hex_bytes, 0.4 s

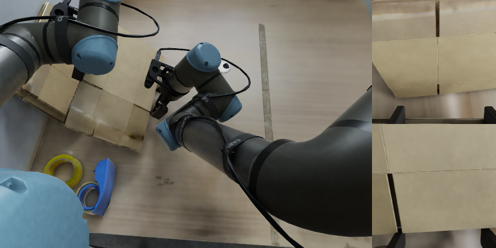R -132 733 427, -54 83 10, 20 1 98, 88. L -313 572 461, -50 86 9, 19 0 98, 88. Camera 765, -3 90 43, 100 4 0

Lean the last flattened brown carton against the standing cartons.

C3E9A0B9587EACC776002B5B9467FD87EB05777000
